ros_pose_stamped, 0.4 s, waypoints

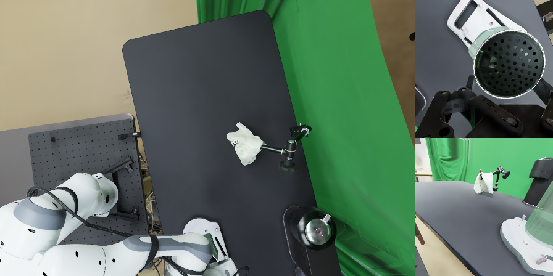R 418 -270 254, 1 0 -100, -87 50 -1, 84. Camera 474 112 1379, 1 4 -100, 99 -16 0
pose: {position: {x: 0.4185, y: -0.2696, z: 0.2538}, orientation: {x: -0.500, y: 0.866, z: -0.002, w: 0.003}}
gripper: {position: 0.0838}

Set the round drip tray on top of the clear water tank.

pose: {position: {x: 0.4302, y: -0.2477, z: 0.3167}, orientation: {x: -0.499, y: 0.867, z: 0.004, w: 0.000}}
